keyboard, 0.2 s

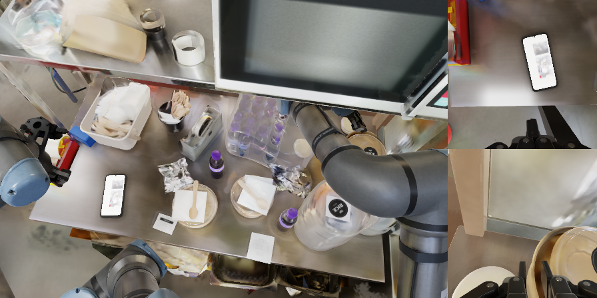R 505 970 579, 66 72 -22, -8 -23 -97, 19. L -432 766 291, 0 100 3, 98 0 -17, 0. Camera 1040, 0 89 45, 100 0 0

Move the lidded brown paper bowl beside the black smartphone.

R> d1 f2 x1 L> x1
